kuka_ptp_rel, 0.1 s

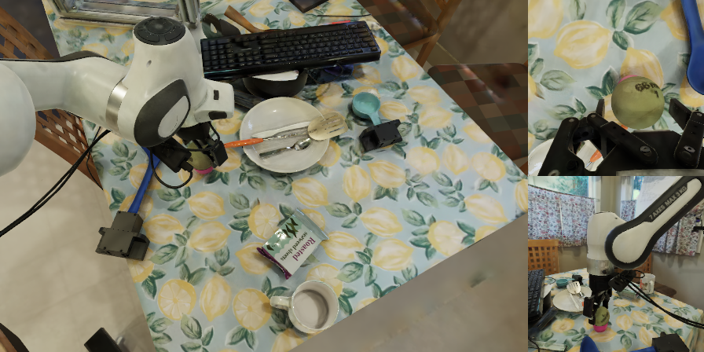R joints 18 42 -3 -94 3 137 14, 665 185 53, 1 0 -100, -1 100 0, 83. Camera 462 -176 717, 34 29 -89, 66 -75 0

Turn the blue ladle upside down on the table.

PTP_REL {A1 0.01, A2 -0.41, A3 -0.02, A4 -0.17, A5 -0.03, A6 -0.25, A7 0.00}
